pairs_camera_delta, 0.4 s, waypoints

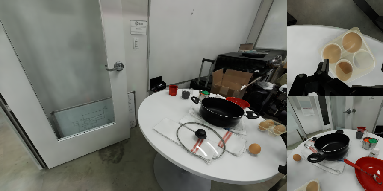R 783 146 649, -1 86 52, -22 50 -83, 84. Camera 516, 1 -89 -46

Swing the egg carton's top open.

position x=+14 y=-7 z=-2 rotation rx=-1.9 ry=+6.7 rz=+4.7 grip=+1
